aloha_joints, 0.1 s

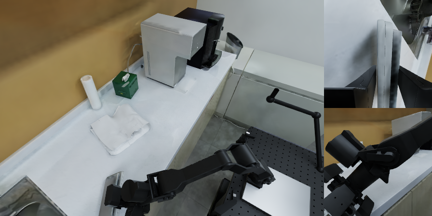R joints 47 129 102 -12 7 -82, 442 432 68, 62 47 -63, 52 34 78, 20. Camera 217 469 760, 36 -57 -74, -84 -54 0
[0.812, 2.254, 1.786, -0.217, 0.127, -1.423, 0.23]

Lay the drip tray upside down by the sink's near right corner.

[0.805, 2.291, 1.873, -0.326, 0.110, -1.418, 0.58]
